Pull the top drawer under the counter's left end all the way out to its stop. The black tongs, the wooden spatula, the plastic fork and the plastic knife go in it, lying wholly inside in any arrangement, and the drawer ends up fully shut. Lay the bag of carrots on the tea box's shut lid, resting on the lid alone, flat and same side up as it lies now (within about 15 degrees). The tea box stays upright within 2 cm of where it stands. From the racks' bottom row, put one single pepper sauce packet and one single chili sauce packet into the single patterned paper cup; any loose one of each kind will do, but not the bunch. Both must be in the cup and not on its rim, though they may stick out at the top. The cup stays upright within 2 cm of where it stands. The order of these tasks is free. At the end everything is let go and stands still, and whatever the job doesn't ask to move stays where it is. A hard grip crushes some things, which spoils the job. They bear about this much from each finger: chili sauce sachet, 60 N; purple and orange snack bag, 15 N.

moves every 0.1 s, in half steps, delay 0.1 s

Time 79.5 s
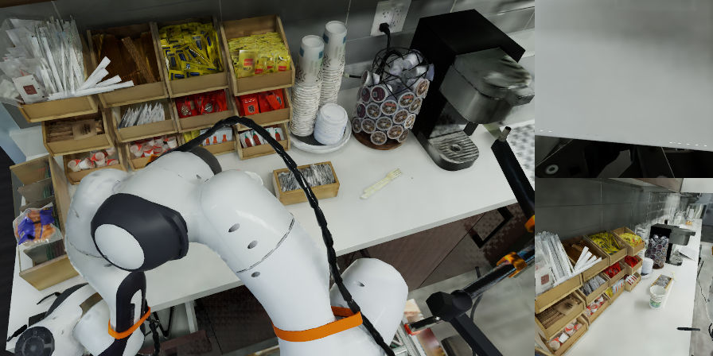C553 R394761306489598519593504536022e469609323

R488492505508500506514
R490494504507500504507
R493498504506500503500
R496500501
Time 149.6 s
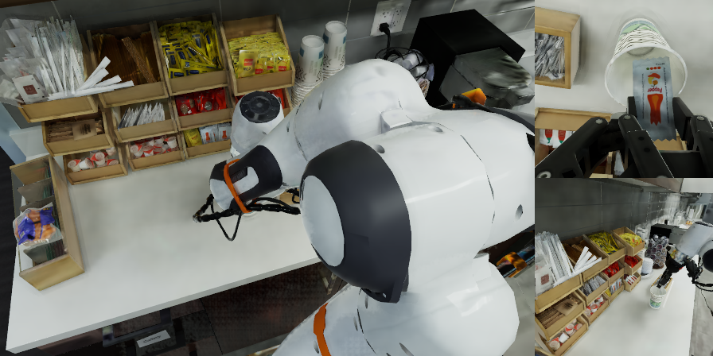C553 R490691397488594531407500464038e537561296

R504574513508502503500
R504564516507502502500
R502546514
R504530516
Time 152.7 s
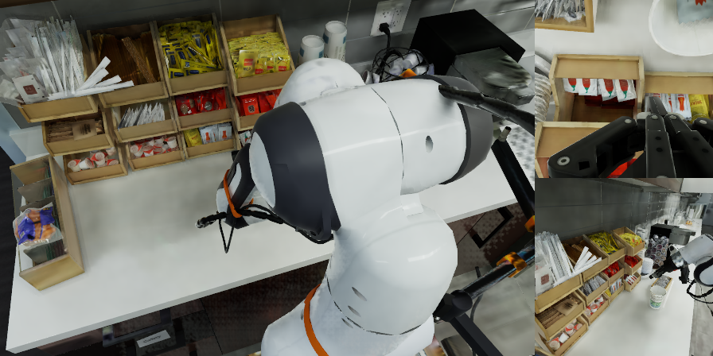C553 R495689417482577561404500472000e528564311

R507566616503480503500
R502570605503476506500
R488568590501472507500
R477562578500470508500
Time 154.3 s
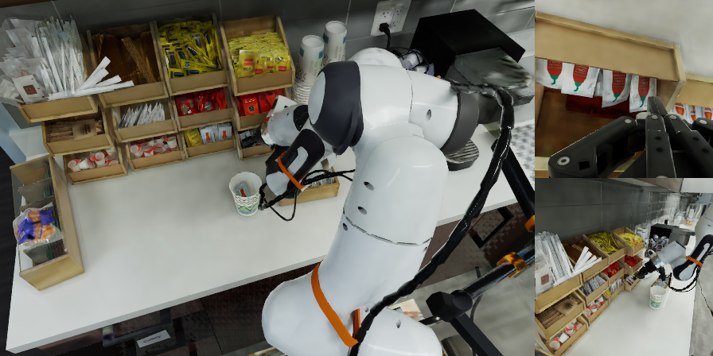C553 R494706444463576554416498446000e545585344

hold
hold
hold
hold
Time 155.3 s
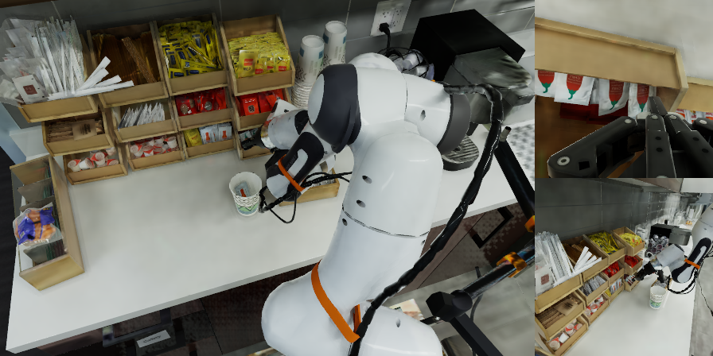C553 R492710446460574554417495445000e546589348

R483530535508500503500
R485524533508500500500e493534525
R489514527507500499500e497522517
R492506518507500499500
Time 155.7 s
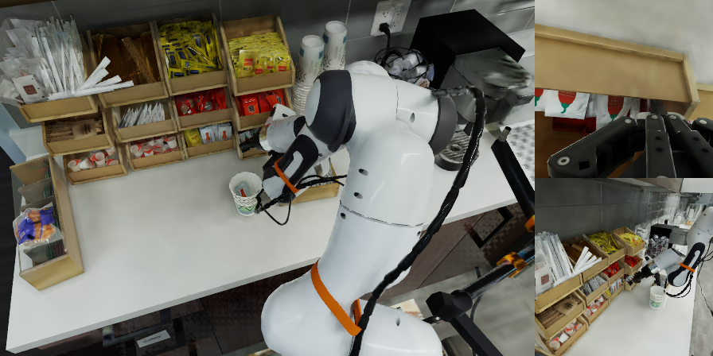C553 R490715449458572555417494444000e546595353

R498502510
R504500507
R505498506
R505498506
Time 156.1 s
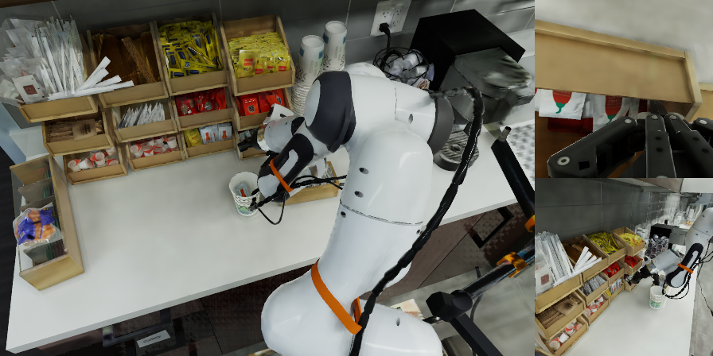C553 R488716451458572556417495444000e545596354

R504498504
hold
hold
R497502497
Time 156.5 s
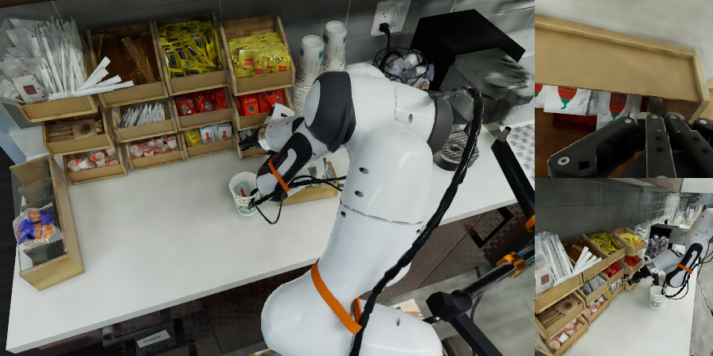C553 R489715452459571557417496444000e546596354

R499500496
R499500496
R499500496
R499500496
R499500496
hold
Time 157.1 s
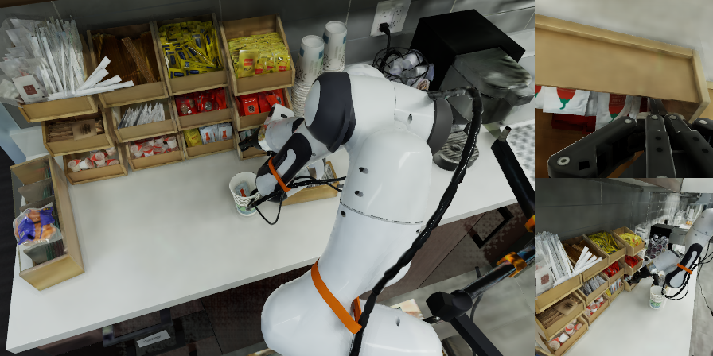C553 R489716452458570557417496444000e545597354

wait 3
R510498502
R517498503
R524498505
R529498508
R527498508
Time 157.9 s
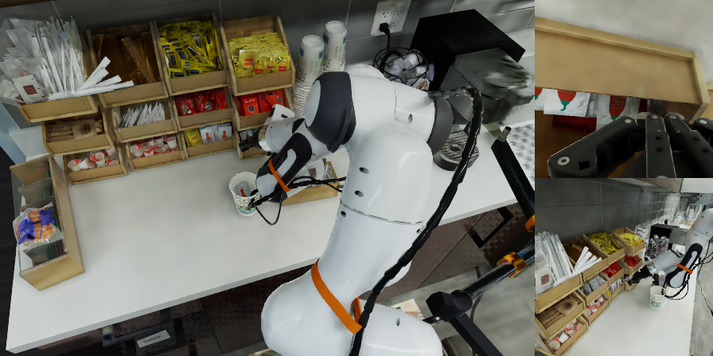C553 R490716452459571557417496445000e546597354

R518498505e533504497
R510498502e527504497
R504500502
R504506499
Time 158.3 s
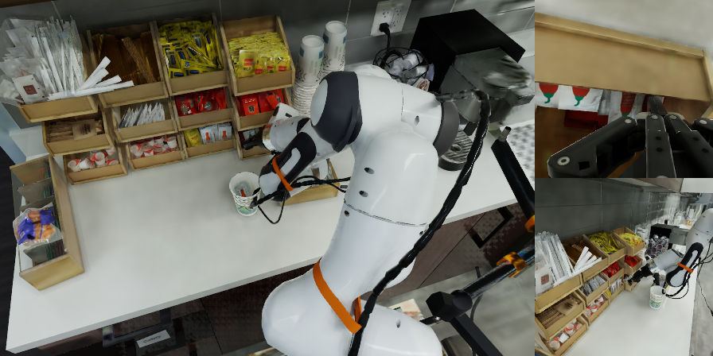C553 R492715453459570558417497445000e548597354

R503508500
R503506500
R503504500
hold
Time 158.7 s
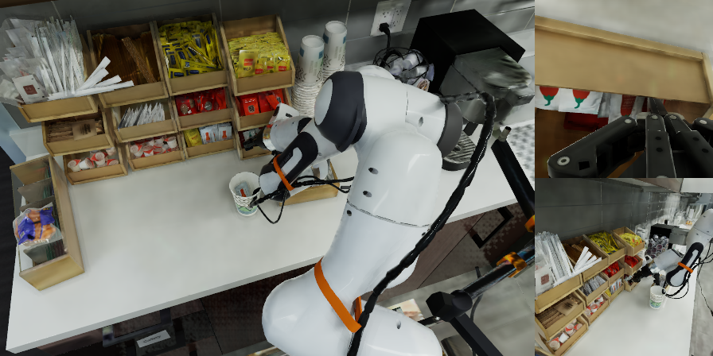C553 R493715452459571557417496444000e549597354

hold
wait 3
R503494497
R507486493
R509482489499502499540
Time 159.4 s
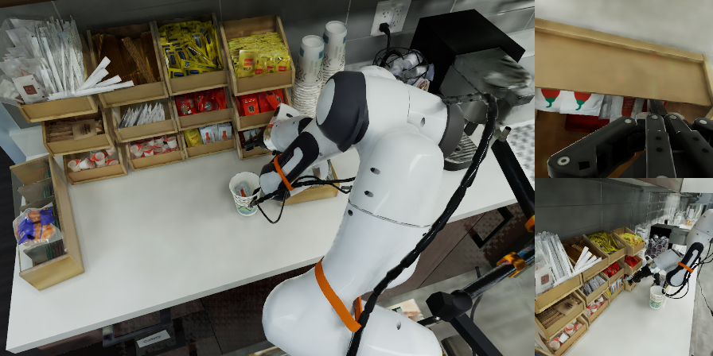C553 R493716452458571557417496444000e550597353

R513480485499504496540
R513480482497510491540
R516478479495516488530
R513480482495514488521
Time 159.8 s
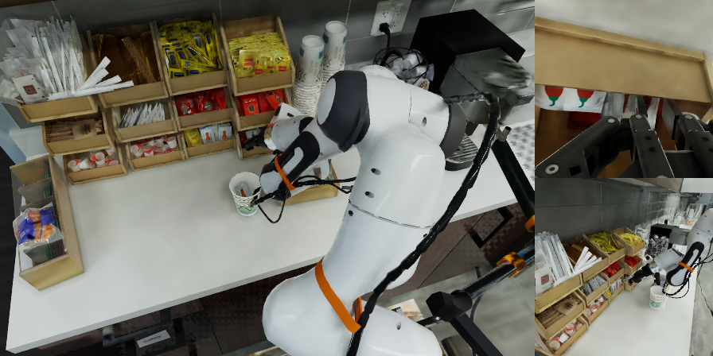C553 R494715452460571558416496446027e549596353

R508478485496510490512
R509480486499506493500
R516486488499506493500
R517490489499506496500
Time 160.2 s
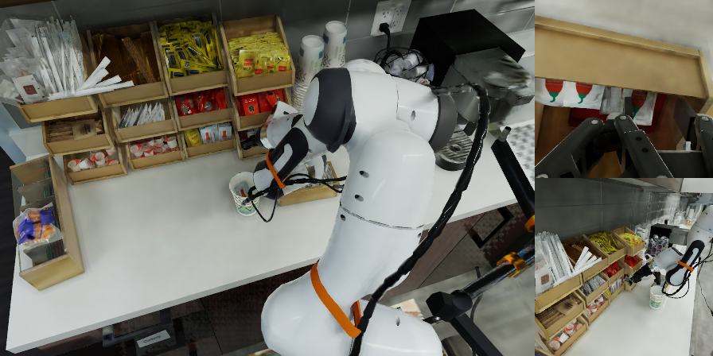C553 R493714451464573558414498448043e544593351

R513490491499504496500
R506488492
R502490493
R500494494
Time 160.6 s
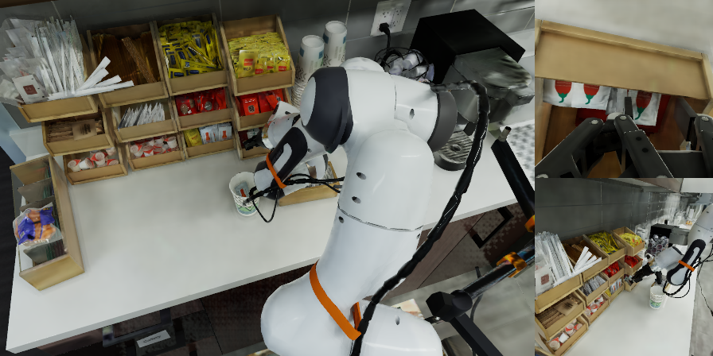C553 R495713450466574558414500450043e543591350

R500498497
hold
R500504503
R500504503
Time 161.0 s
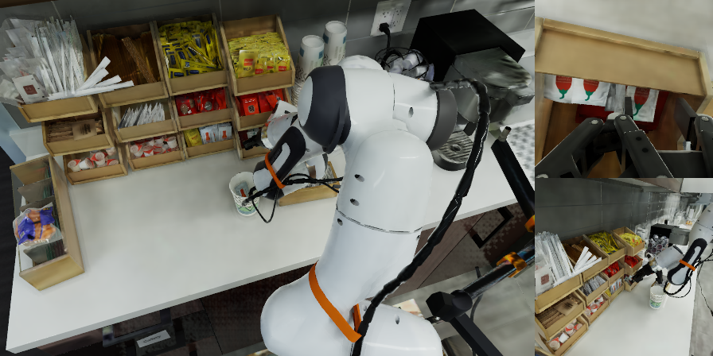C553 R495712449466574558414500450043e542589349

R498504504
R498502504
R498502504
R498502504
R498502504
R498502504
R503504506500506500500
R508508509500510500500
R507512513500512500500
R499514514499510499500
R494516517500506500500
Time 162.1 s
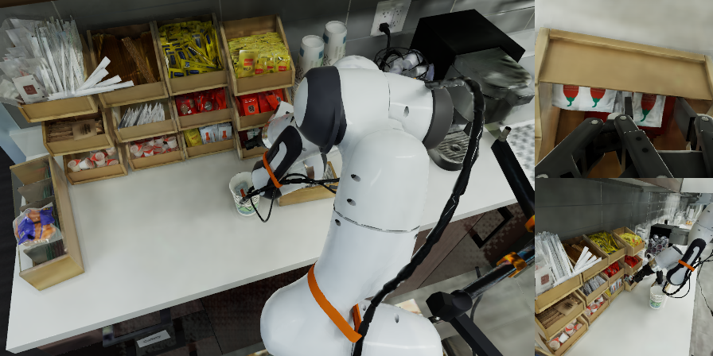C553 R497713450469575559411499454043e541590350

R494522517
R495526518
R496528520500502497500
R494530520
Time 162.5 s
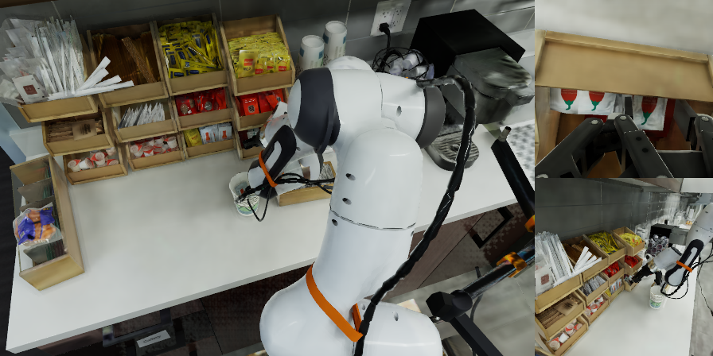C553 R496715451470575559410499456043e539591351

R491532517
R492526512
R495522510
R498516507
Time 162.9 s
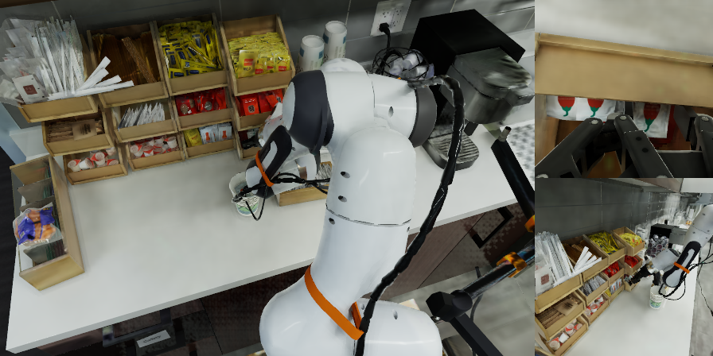C553 R495717453471575559410499457043e537592352

R500514506
R501514504
R500512503
R500512503
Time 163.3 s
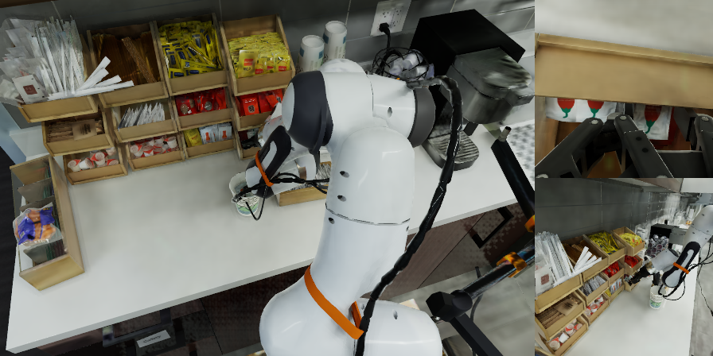C553 R495718454471575559410499457043e537593353

R499510501
R500508500
R500506497
R502504496
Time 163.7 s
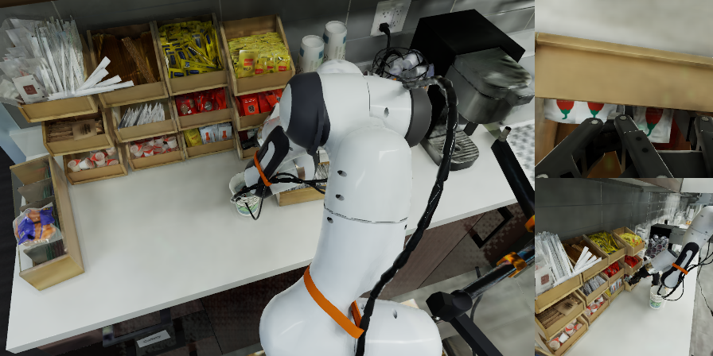C553 R495718454471575559410500456043e536594353

R502504496
R502504496
R502504496
R502504496
R502504496
R502504496
R502504496
R502504496
R502504496499500501491
R502504496499500501491
R502504496499500501493
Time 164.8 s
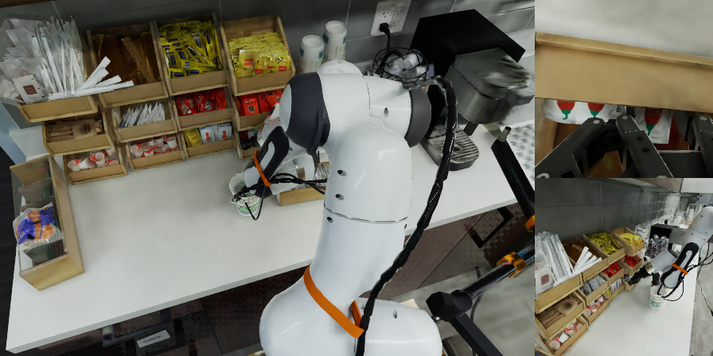C553 R495719454471575559410500456039e536594353

R502502496
R502502496
R502502496
R502502496
R502502496
R502502496
R502502496
R502502496
R502502496
R502502496
R502502496
R502502496
R502502496
R502502496
R502502496
R502502496
R502502496
R502502496
R502502496
R502502496
R502492496501500501500
R502482496
R502472496506500503500
R503462494507500504500
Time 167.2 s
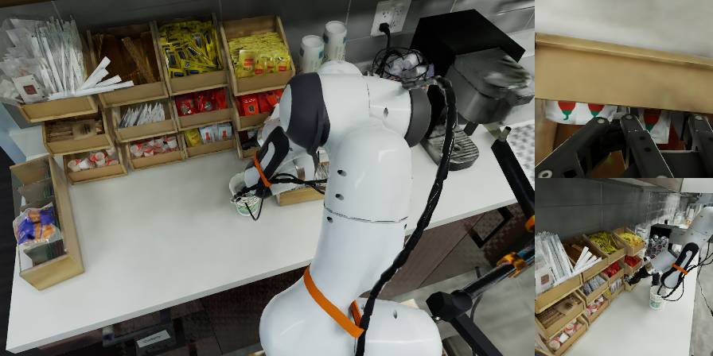C553 R495719454471575560410500456035e536594354

R503454492508500506500
R505446490510500505500
R503440486508498503500
R505434482506498503500
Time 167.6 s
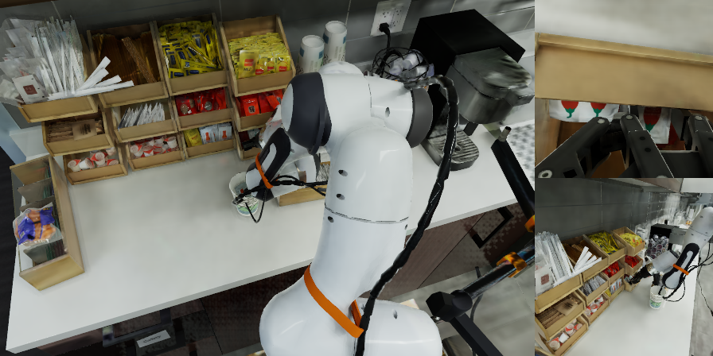C553 R496718454470573561410500457035e537594353

R506430478
R508428473
R510430469503500500500
R508432465
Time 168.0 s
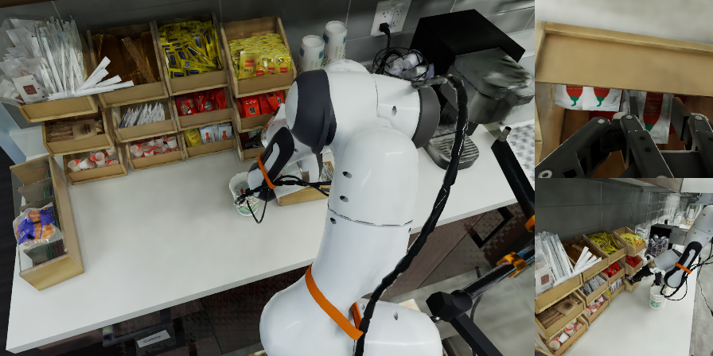C553 R497714453470572562410500457035e538592352

R504440469e510450455
R502448476
R501454483
R500460489
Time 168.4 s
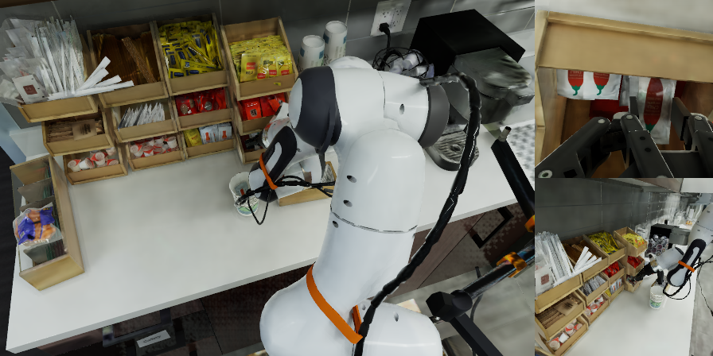C553 R498711450470572562410500457035e539589349

R500460492
R499460493
R499460496
R497462500
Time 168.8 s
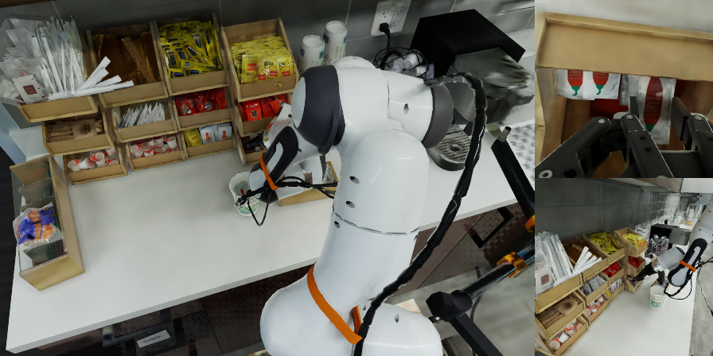C553 R498711448470573562410499457035e540588348

R497464506
R495472510
R497484511
R498494510
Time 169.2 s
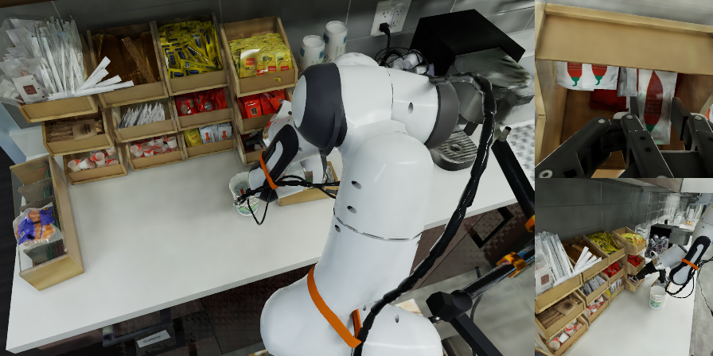C553 R498707447470572562410500457034e540585346

R500502508
R500504508
R500504508
R500504508
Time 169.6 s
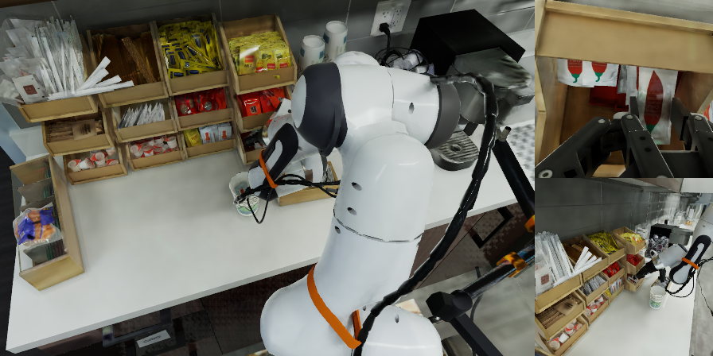C553 R498706448470572563410501456034e540584345

R500504508
R500504508
R500504508
R500504508
R500504508
R500504508
R497504511
R492502515504500504500
R489500518507500504500
R487496518508500506500
R485494519510498505500
